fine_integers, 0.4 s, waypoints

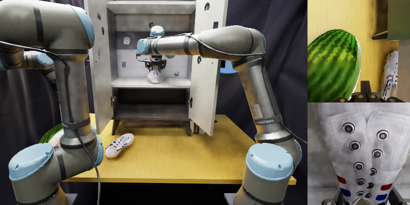R 753 -21 403, 63 4 -78, 0 100 5, 67. L 482 432 235, 13 -45 -88, 0 -89 46, 0. Camera -457 -2 532, 96 -1 -28, -1 -100 1
75259,-2089,40322,254,24616,619,6650,48203,43178,23504,26634,433,1772,21

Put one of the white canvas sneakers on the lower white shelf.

76972,-2041,37540,237,24629,598,2676,48187,43151,23497,26625,429,1777,3
